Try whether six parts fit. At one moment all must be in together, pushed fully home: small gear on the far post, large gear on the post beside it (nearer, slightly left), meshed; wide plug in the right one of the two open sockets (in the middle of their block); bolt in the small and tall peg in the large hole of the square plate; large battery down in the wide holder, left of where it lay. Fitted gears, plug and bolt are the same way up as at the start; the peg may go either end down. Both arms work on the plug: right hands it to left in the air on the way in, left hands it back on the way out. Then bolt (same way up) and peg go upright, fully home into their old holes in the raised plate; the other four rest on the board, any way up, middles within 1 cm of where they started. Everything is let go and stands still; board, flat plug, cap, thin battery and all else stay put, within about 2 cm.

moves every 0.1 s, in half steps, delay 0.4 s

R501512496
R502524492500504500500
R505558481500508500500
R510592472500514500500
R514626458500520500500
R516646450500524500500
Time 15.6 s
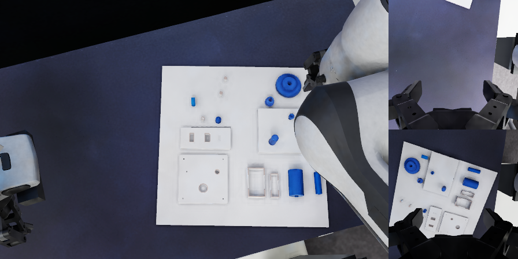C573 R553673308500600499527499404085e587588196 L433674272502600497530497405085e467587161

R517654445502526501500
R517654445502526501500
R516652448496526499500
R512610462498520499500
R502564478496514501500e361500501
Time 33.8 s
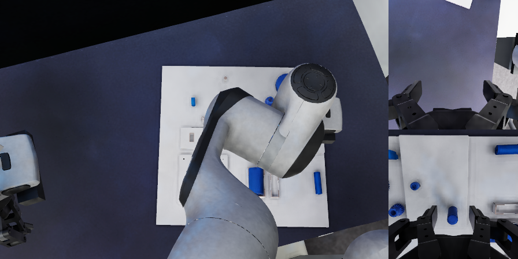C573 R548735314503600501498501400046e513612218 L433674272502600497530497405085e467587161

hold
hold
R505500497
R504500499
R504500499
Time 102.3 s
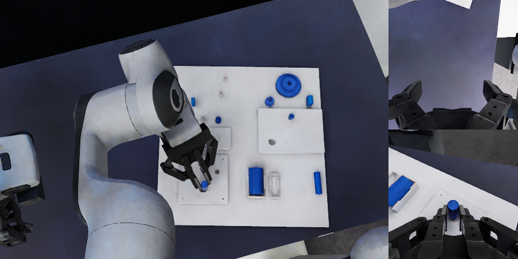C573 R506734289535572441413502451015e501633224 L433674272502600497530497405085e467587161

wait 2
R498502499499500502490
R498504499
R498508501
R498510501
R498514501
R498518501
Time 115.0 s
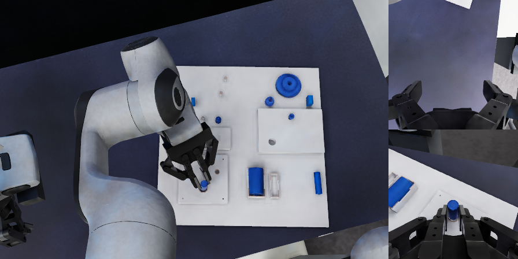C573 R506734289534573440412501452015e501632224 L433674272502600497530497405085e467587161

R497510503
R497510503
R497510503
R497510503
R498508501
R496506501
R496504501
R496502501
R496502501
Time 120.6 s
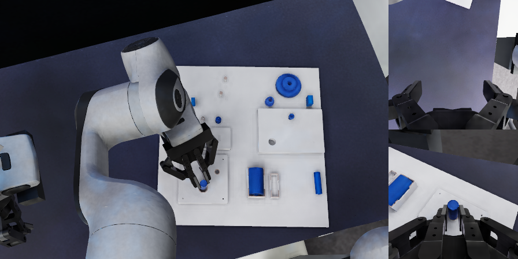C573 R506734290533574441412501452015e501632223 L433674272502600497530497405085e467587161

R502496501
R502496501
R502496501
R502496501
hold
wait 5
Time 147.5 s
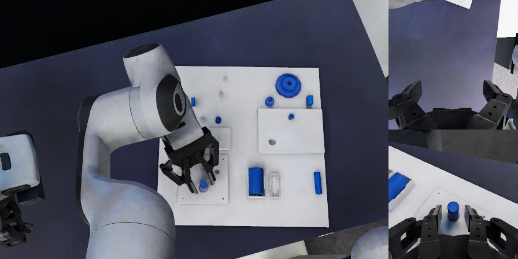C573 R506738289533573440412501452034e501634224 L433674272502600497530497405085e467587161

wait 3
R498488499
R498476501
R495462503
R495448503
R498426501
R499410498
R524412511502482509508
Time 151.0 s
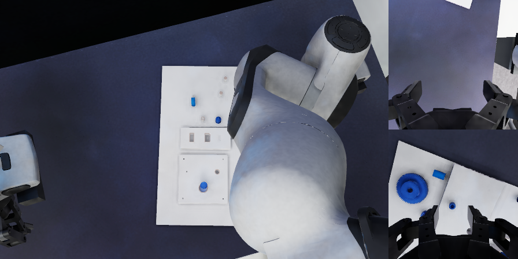C573 R559728329502600500532499405042e528597239 L433674272502600497530497405085e467587161

R503502497
R503502497
hold
hold
hold
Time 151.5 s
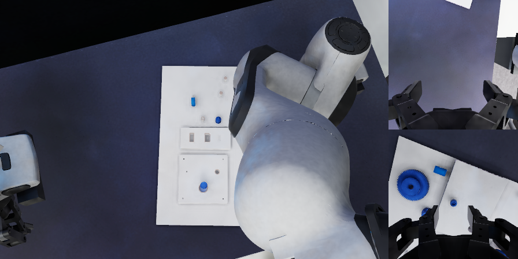C573 R558728329500600500533500405042e529596239 L433674272502600497530497405085e467587161

hold
R499496502e496502493
R498486506502500499500e501496488
R494472513507500498500e512490480
R488454520511498499500e523480469
R482438522512498501500e538470459
R478428521510498503500e556460455
R477424516509500505500e574454458
R475426514509502506500e589450462
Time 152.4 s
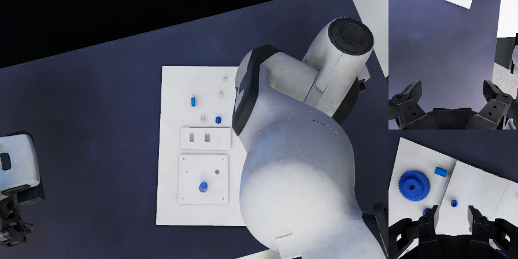C573 R558727330500600502533502405042e531595239 L433674272502600497530497405085e467587161

R476434512508502508500e602448470
R478446506506502510500e609450482
R481462503504502509500e614454494
R485478500500502508500e612460508
R488496499498504508500e608468523
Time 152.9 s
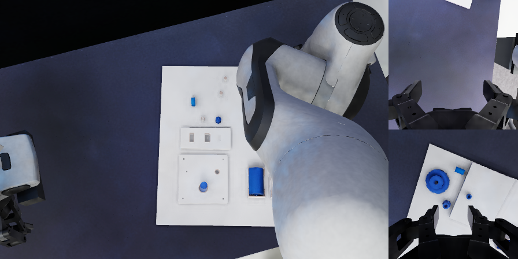C573 R555713335498599511534511407042e539589232 L433674272502600497530497405085e467587161

R491512495494504507500e602476536
R495528495493504504500e591482546
R498540491489504501500e580490555
R503548490490504497500e565496559
R505554489489502495500e552500562
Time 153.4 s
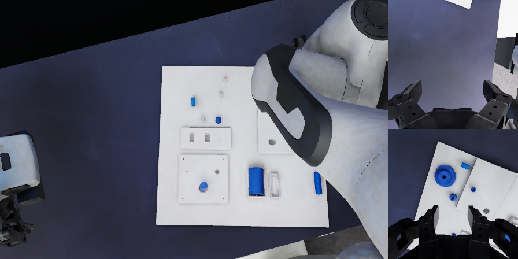C573 R553707336493599513533515407042e557582230 L433674272502600497530497405085e467587161

R509556488490502491500e538504560
R511554489492502490500e526506555
R513548491493502488500e518508548
R515540492495502488500e510508540
R514530495497502489500e504506530
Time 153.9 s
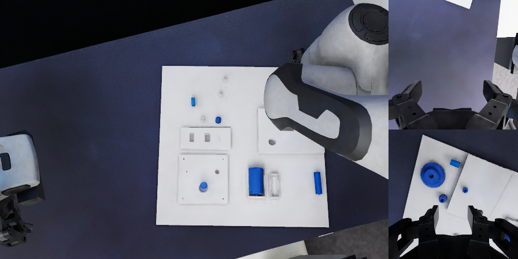C573 R555717332492599506532508406042e570580240 L433674272502600497530497405085e467587161

R512518501499502489500e502504521
R509506506502502492500e501502511
R505496512504502495500e501500502
R504490516505502495500
R502486515505502495500
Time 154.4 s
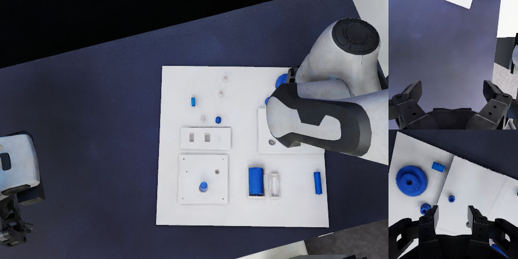C573 R557728327497600499533500406042e573582249 L433674272502600497530497405085e467587161

R502486515505502495500
R502486515504502495500
R502486515503502497500
R501486513
R499486512
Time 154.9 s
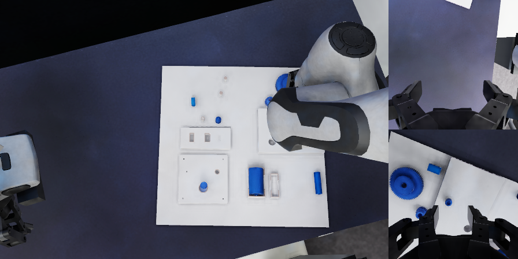C573 R558730327498600498533499406042e574582251 L433674272502600497530497405085e467587161

R500488508
R501490504
R502492501
R501494496
R502496494
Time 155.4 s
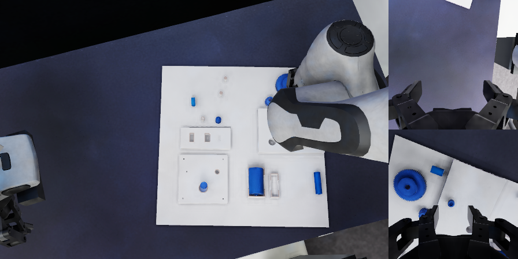C573 R558729328500600500532500405042e574582251 L433674272502600497530497405085e467587161

R502496494
R501496496
R501496496
R501496498
hold
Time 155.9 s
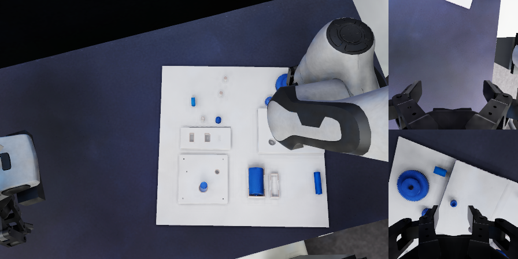C573 R558728329500600500532500405042e574582251 L433674272502600497530497405085e467587161

hold
hold
hold
hold
R499514498
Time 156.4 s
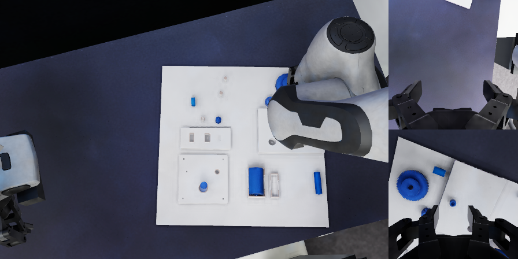C573 R558728329500600500532500405042e574582251 L433674272502600497530497405085e467587161

R499524498
R498542499
R496558501
R495566505
R494572507
R495566509
R497558510
R497544512
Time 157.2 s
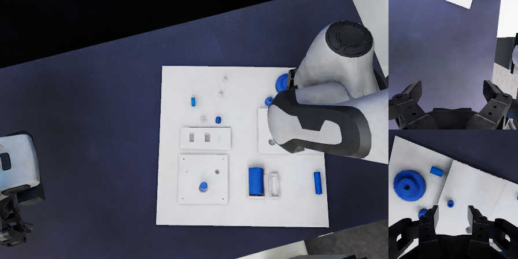C573 R558730327500600500533500406042e574582252 L433674272502600497530497405085e467587161

R496532514
R496524515
R495520517
R495520517
R496520515
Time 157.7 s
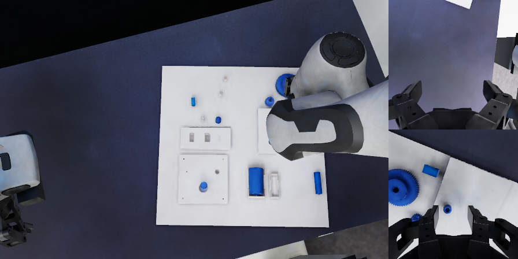C573 R558737326500600499533499406042e573585259 L433674272502600497530497405085e467587161

R495518509
R496512505
R499506504
hold
R500494500
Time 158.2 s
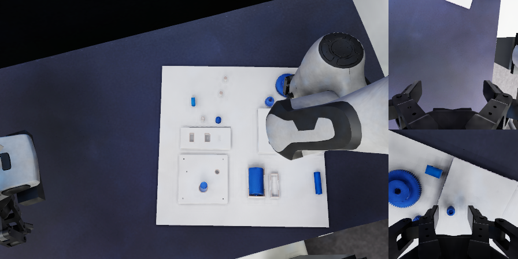C573 R558738328500600500532500405042e573585261 L433674272502600497530497405085e467587161

R501492498
R501494496
R501494496
R501494496
R501494496
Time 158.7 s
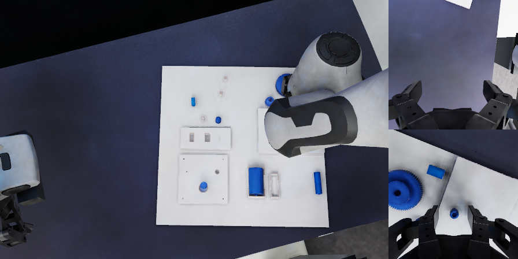C573 R558740329500600499532499405042e573587264 L433674272502600497530497405085e467587161

R501494496
R501494496
R501494496
R501494496
R501494496
R501494496
R502496494
R502498494
R501500496
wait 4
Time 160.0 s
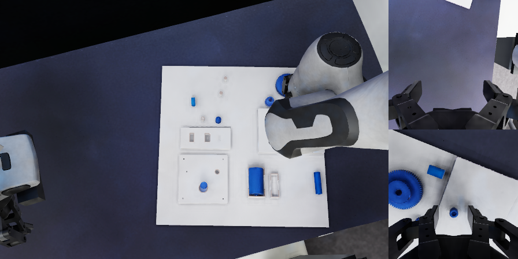C573 R558740328500600500532500405042e573586263 L433674272502600497530497405085e467587161

R500500500501500498460
R500500500501500498460
R500500500500500500460
R500500500500500500474
R502500501500500500488
R502500501500500500489
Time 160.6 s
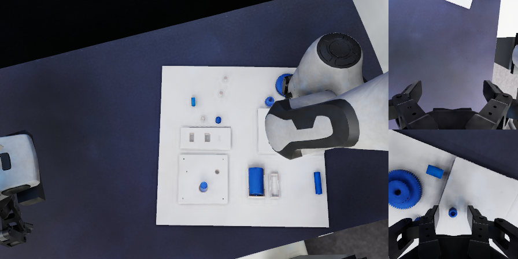C573 R558740328500600500532500405026e573586263 L433674272502600497530497405085e467587161

R502500501500500500489
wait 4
R501490498
R502480494
R502466494
R502454494
R482444481
R463440467
R421454439
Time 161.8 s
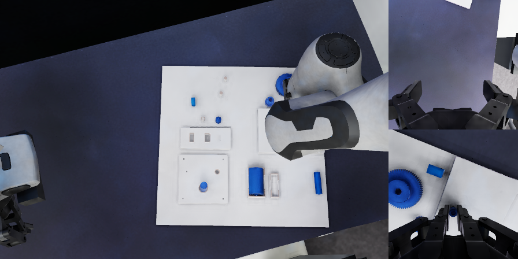C573 R558739328501600500533500405011e573585261 L433674272502600497530497405085e467587161

R386470417
R363486401
R357494393
R361498396
R365496401
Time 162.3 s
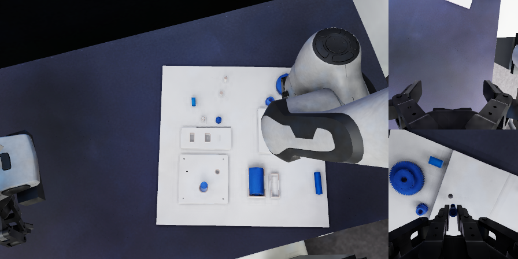C573 R551730323501600500533500406011e572582251 L433674272502600497530497405085e467587161

R379498413
R391502422
R423518448
R449536467501504504490
R473544486
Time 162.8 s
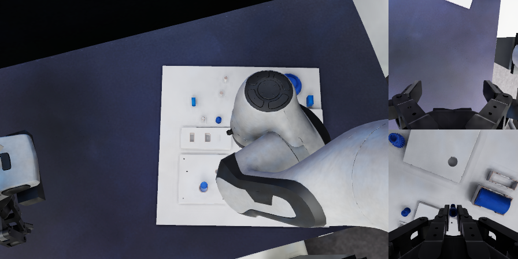C573 R527730306502600500534499406011e567581243 L433674272502600497530497405085e467587161

R485550496
R486544498495502503490
R485536502495502503490
R484526504
R483520508
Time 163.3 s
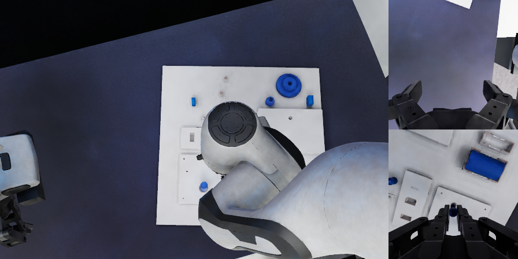C573 R516732297502600502533502406011e564581243 L433674272502600497530497405085e467587161

R481516509
R481516509
R483516508
R489516503
R492512500
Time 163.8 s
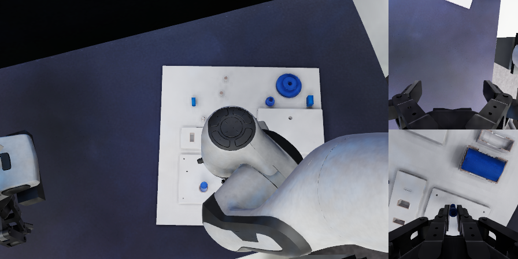C573 R516734296502600501532500405011e563582246 L433674272502600497530497405085e467587161

R494506498
hold
R501494498
R502492499
R504494499
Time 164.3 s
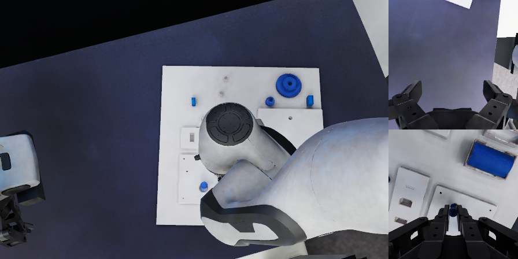C573 R514737297501600500532500405011e562583250 L433674272502600497530497405085e467587161

R506494500
R506494500
R506494500
R506494500
R504494499
R504494499
R504494499
R505494497
R505496497
R505498497
R503500497
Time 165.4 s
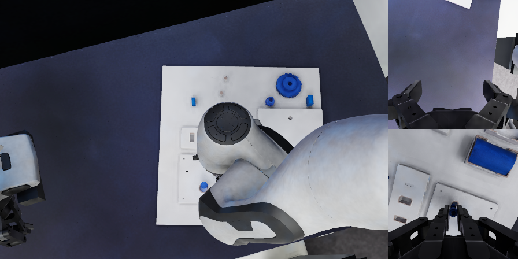C573 R513737297500600500532500405011e562584251 L433674272502600497530497405085e467587161

hold
hold
hold
hold
R498504499
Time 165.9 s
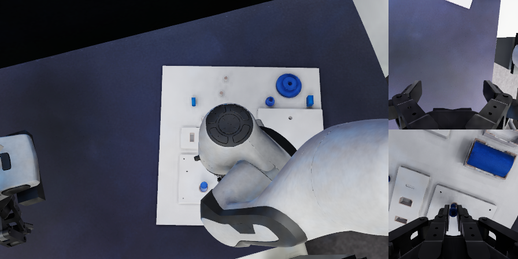C573 R514736297501600500532500405011e562583250 L433674272502600497530497405085e467587161

R499506498
R499508498
R499510498
R499508498
R498508499
R498508499
R498508499
R498508499
R498508501
